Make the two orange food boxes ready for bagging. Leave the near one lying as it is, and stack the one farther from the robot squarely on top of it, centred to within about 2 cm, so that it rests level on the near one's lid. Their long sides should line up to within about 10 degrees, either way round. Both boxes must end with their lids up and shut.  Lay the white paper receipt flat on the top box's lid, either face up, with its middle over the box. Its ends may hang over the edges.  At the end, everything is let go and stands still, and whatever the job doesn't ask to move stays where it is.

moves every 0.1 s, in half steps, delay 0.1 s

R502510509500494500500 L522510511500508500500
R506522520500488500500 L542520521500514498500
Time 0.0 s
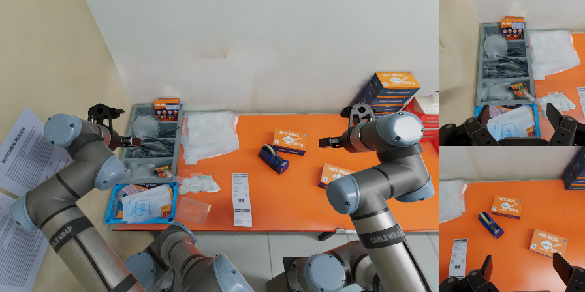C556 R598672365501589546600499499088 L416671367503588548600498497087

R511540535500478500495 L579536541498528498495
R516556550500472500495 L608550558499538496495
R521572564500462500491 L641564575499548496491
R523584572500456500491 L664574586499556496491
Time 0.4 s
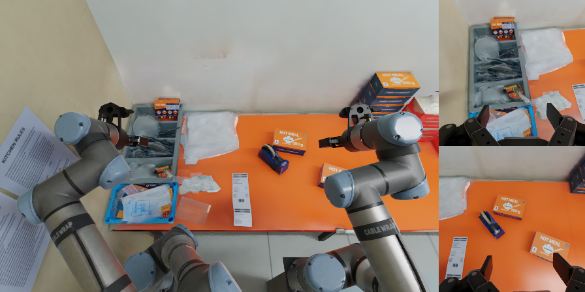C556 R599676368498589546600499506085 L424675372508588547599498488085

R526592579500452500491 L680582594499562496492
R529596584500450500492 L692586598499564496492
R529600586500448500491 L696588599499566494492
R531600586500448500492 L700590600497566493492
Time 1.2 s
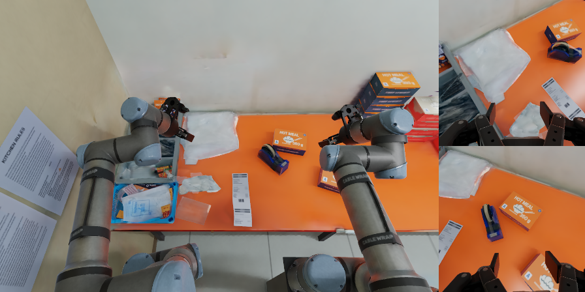C556 R606699388479589541589500546068 L467694395534588534580493440069

R530598588502448500491 L700588600499568496492
R528598588502446500491 L700590600499568496492
R529600586500446500490 L700590600499568496492
R527600585500444500491 L700590600499568494492
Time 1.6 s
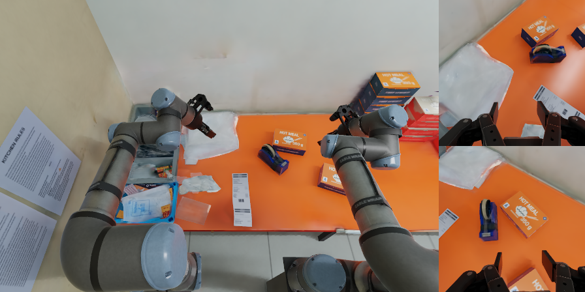C556 R609712399470589535575500566058 L494706408545587521557491418060

R527600583500442502490 L698590599499568494492
R525600583500442502491 L698590599499566494492
R524598579500442502490 L696594597499568494492
R521598576502442502491 L696596597497570493492
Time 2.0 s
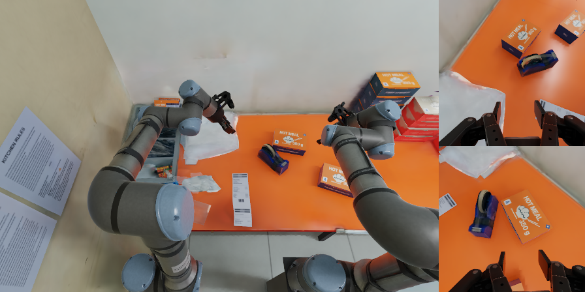C556 R612722408463589527560500580050 L514715419550586509535490407054

R521600576502448500495 L693604594497572493491
R519602576502456500495 L691610590497576493491
R517606575500464500500 L685620584499568494494
R515610575500468500500 L681630581499558496494
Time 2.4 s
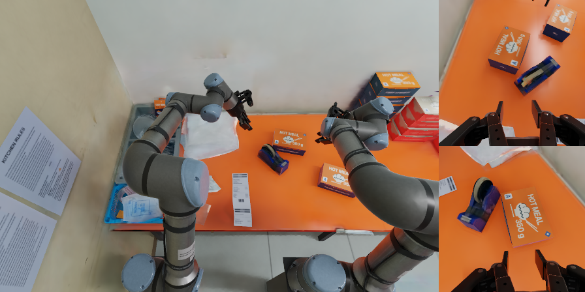C556 R615736418457588518539500592043 L540729432553584491502488401044

R512604568500472500500 L661632569499546496500
R509598561500476500500 L643630559498536498500
R506582550500480502500 L614616543498528498500
R502568539500484502500 L589600531498522498500
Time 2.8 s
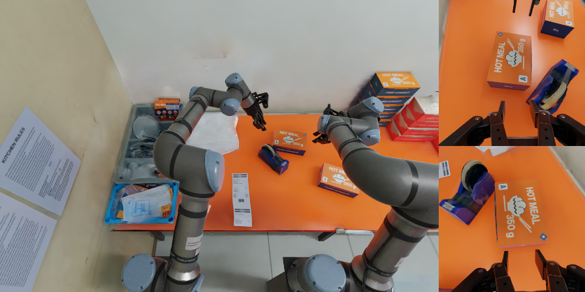C556 R616746425456589514529500596043 L557742440551584482485488402042

R500548527500488502500 L559570519500514498500
R501530516500492500500 L536546512500508498500
R500518510 L519526506
R499510506 L510514502
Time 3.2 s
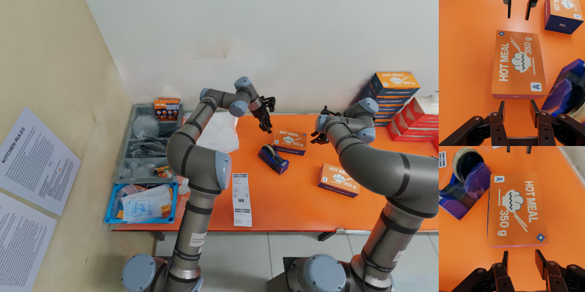C556 R616753429454588511524500597043 L565752443551583478478488403042

R499506504 L506506501
L504504501
hold
hold
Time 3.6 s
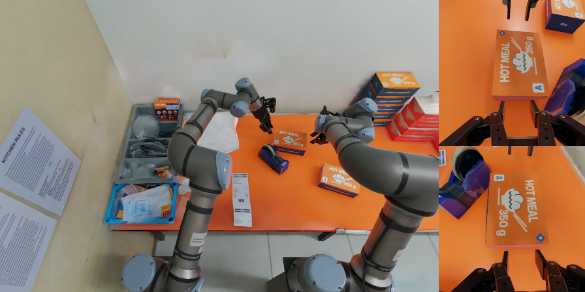C556 R616754429454588511523500597043 L566753443551583478477488403042

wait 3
R499504494 L501514494500502500500
R499510487500504500500 L505528487
R497524487 L507544487
R494538489 L507556487
R491546494 L508560491
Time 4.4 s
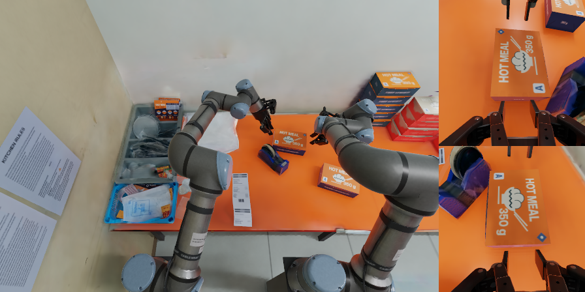C556 R616755429455588511524500597043 L566755442551583478477488403042

R488554498 L512562492
R484552499 L516554493
R481544502 L518544494
R482532500 L518532494
